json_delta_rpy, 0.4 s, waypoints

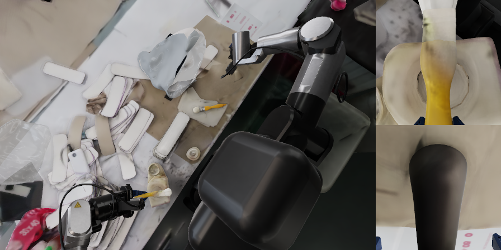R 262 -600 126, 2 -50 -86, 100 4 0, 76. L 243 244 181, -47 -45 -76, -69 72 0, 18. Camera 187 -4 1037, 9 -13 -99, -81 -58 0

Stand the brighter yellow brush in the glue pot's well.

{"right": {"position": {"x": -0.2, "y": -0.2, "z": -0.1}, "rotation": {"roll": 0.1, "pitch": 0.0, "yaw": 0.0}}, "left": {"position": {"x": 19.5, "y": -33.6, "z": 24.7}, "rotation": {"roll": -5.1, "pitch": -17.5, "yaw": -20.2}, "grip": 0.05}}
